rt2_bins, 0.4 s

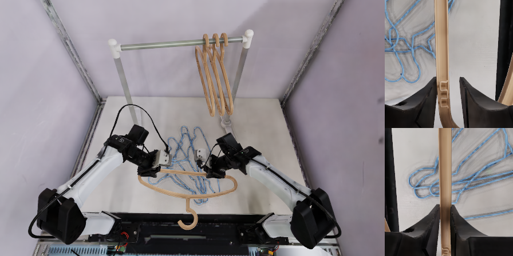R 213 -76 141, 0 68 -73, 100 -2 -2, 12. L 213 141 156, -5 -60 -80, -100 4 3, 28. Camera -116 -4 958, 57 0 -82, 1 -100 1

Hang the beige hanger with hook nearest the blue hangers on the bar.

0 127 128 128 128 128 129 146 128 128 128 129 129 128 255
